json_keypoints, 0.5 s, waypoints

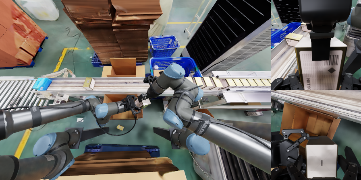R 276 -155 230, -14 36 -92, 32 -87 -38, 88. L 267 -131 179, 28 -77 -57, -94 -34 0, 78. Camera 118 -94 779, 40 1 -92, 0 -100 -1
{"right": {"points": [293.2, -197.9, 340.7, 259.2, -108.5, 250.4, 293.6, -201.7, 209.3]}, "left": {"points": [232.9, -38.9, 247.7, 220.5, -148.2, 179.0, 312.7, -114.6, 179.0]}}

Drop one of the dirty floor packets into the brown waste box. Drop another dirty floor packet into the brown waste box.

{"right": {"points": [291.8, -194.1, 326.6, 256.9, -104.3, 237.2, 292.2, -196.6, 195.1]}, "left": {"points": [232.8, -38.9, 247.8, 239.2, -141.5, 179.2, 294.0, -121.4, 179.2]}}
